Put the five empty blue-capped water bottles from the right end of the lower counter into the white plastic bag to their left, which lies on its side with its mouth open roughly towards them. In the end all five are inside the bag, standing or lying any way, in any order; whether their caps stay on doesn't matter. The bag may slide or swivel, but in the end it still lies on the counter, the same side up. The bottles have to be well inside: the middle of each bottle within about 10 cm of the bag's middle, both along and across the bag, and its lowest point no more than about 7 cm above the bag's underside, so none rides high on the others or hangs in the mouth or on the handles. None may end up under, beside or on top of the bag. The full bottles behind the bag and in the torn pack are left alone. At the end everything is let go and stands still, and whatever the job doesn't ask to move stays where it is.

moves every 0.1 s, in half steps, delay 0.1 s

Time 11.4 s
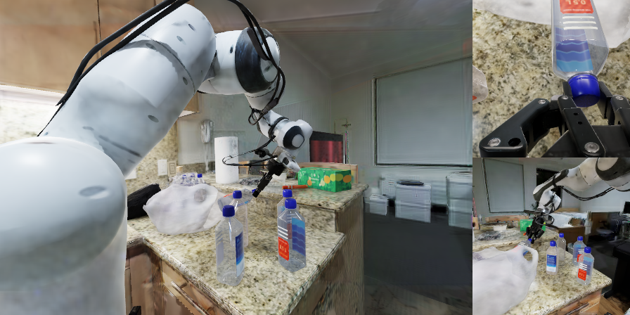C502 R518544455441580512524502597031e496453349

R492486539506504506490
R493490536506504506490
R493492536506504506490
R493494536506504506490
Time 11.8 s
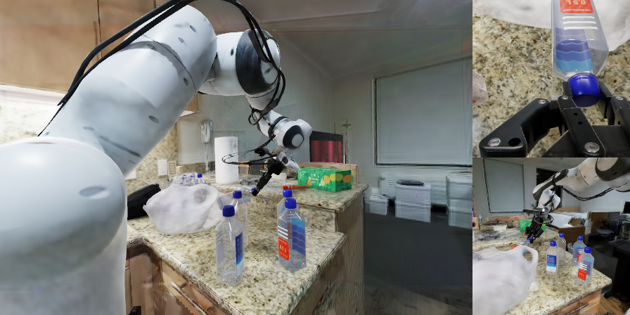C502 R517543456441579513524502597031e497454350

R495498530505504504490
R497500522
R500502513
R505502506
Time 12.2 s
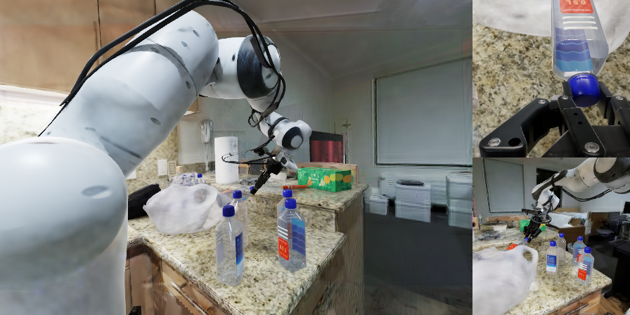C502 R516543460439578515525501597031e497455351

R506502502
R505500497
hold
hold
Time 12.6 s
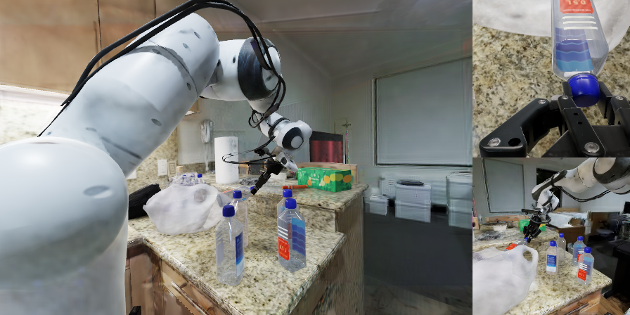C502 R517543460439578516526500597031e497456351

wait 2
R487506502501500503490
R475512505503500505490
R447530515503498511490
R423548520505498516490
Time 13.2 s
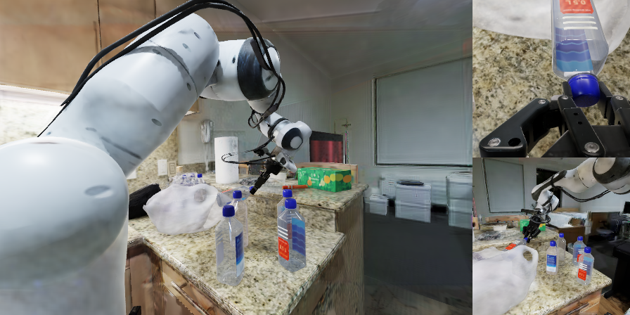C502 R515543461438577516526501597031e497456352

R397564526508496521490
R382572530509494524490
R377574530509494524490
R379572531511494524490
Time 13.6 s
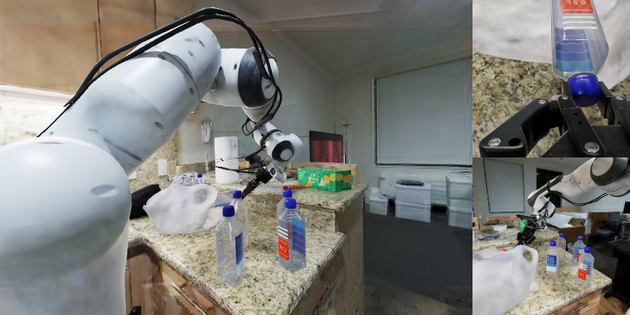C502 R500551465430569516525502597031e497459354

R395564534510496522490
R408556538510500520490
R428546536510502516490
R441538534508502513490
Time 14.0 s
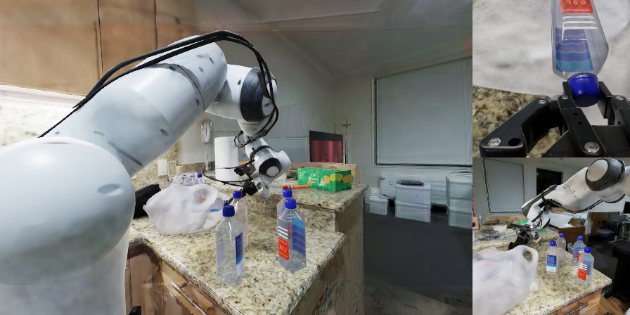C502 R483562471422560518524502597031e497465359

R454528525508500509490
R466520521507500504490
R476512516506500502490
R483506514506500502490
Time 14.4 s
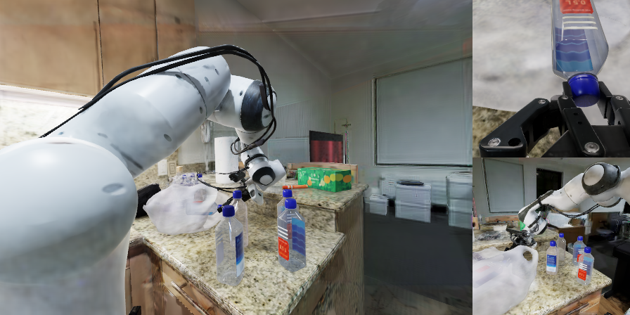C502 R477566474420557519525502597031e497468361

R489502509506500502490
R493500508506500502490
R496500507506500502525
R496500507506498502525
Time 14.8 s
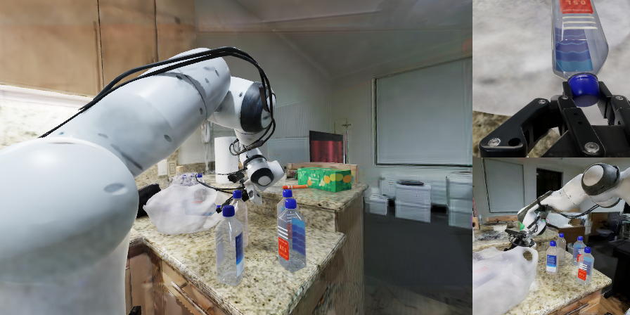C502 R476566474420557519525502597031e497468362

R496500505506498500525
R496500505506500502516
R499500504504500501506
hold
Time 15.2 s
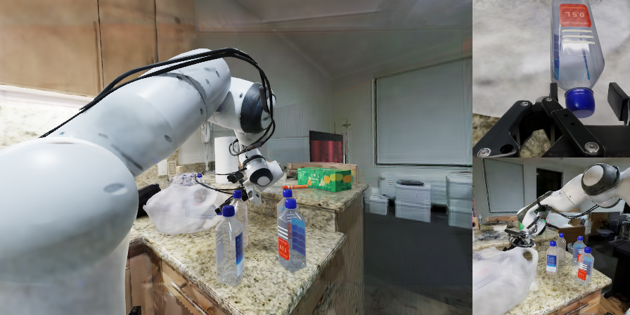C502 R475566475420556520525500597056e497469362

hold
hold
hold
hold
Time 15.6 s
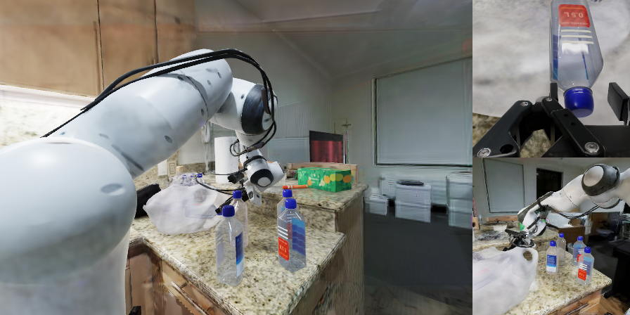C502 R476566475420556521525500597056e498469362

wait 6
R508494494
R517488493
R531474481498498493500
R544458472500498487500
R552436447498494472500
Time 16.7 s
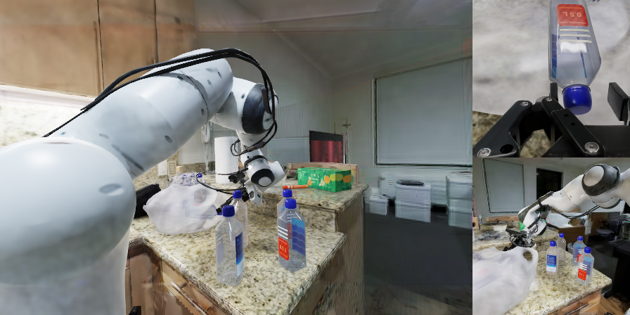C502 R479565475420556522526499597056e497467360

R553418425496492459500
R545408397495488444500
R540404380494488433500
R531406369492488424500
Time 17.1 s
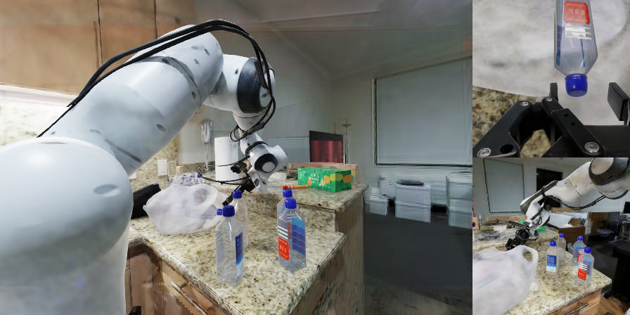C502 R486553468432571519520493598056e492454353

R527410362491490422500
R519418359490490419500
R515422358492492418500
R511426359492492418500
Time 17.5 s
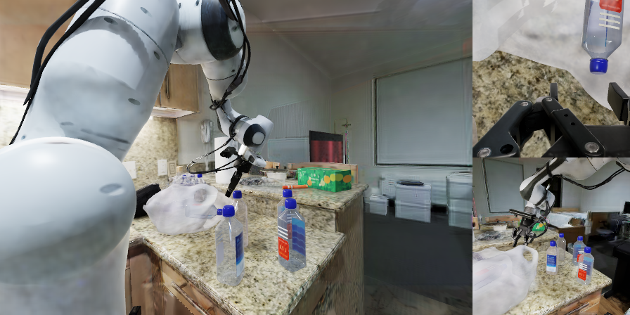C502 R489542455457589514510489599056e478438342

R505428359494492418500
R501432358494490418500
R496436358496490419500
R494442360496488419500
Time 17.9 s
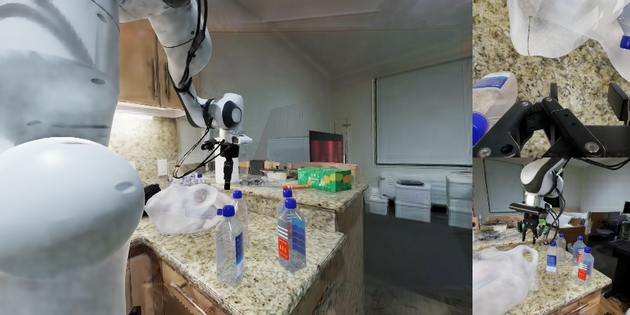C502 R490532439495599509498491600056e459427325

R494446360498488420500
R499454363498488420500
R507460366499488422500
R515474393500492439500
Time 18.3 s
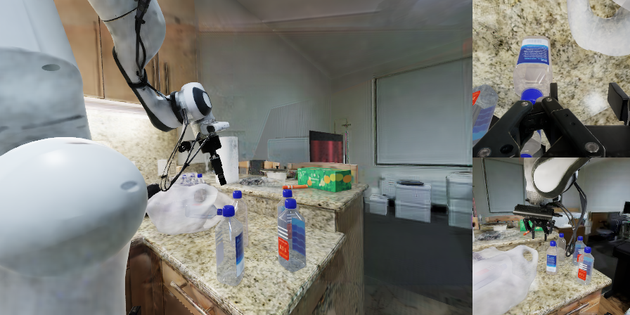C502 R487525421536593507486498599056e440425306

R523486419502494454500
R529494448503498471500
R531500470504500482500
R526500485503502490500
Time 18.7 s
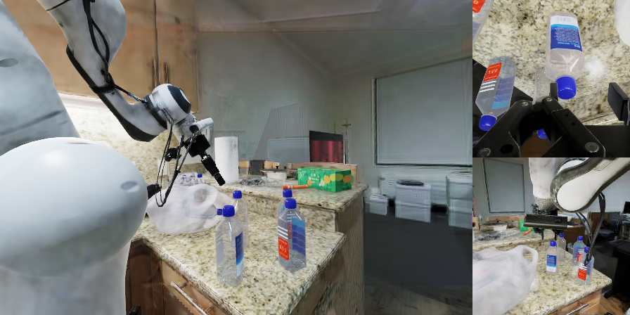C502 R488524412551585509482501598056e430427296

R521498492502502492500
R516494495502502494500
R514494496502502494500
R512494495502502494500
